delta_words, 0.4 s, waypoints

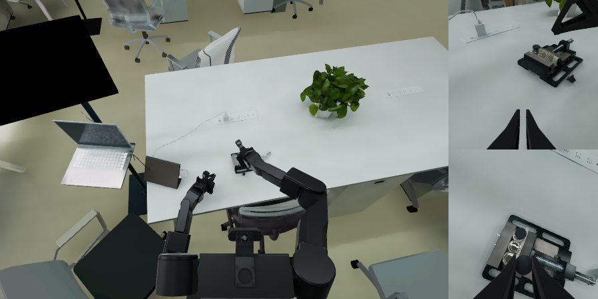R 82 1143 705, -24 75 61, 82 -17 54, 17. L -73 1179 598, 53 30 79, 83 0 -55, 6. Camera 1257, -1 84 55, 100 1 0

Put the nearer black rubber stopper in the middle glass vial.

R left 7 down 13 away 12 tipaway 1 cw 6 tipleft 11 close 5 L right 0 tipaway 0 open 1
